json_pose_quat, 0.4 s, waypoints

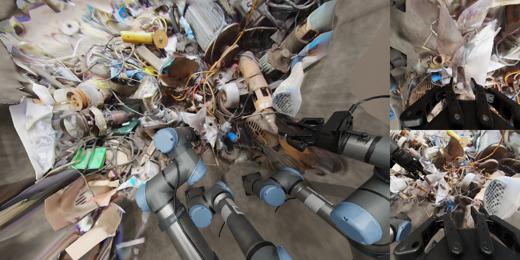R 369 -184 447, 42 29 -86, 57 -82 0, 50. L 432 149 242, 5 -40 -91, 87 47 -16, 45. Camera 401 223 923, 7 -11 -99, -21 -97 9
{"right": {"position": [0.369, -0.184, 0.447], "rotation": [0.079, -0.921, -0.288, -0.250], "gripper": 0.050}, "left": {"position": [0.432, 0.149, 0.242], "rotation": [0.126, 0.489, 0.847, -0.167], "gripper": 0.045}}

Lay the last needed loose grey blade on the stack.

{"left": {"position": [0.429, 0.176, 0.301], "rotation": [0.125, 0.489, 0.848, -0.165]}}
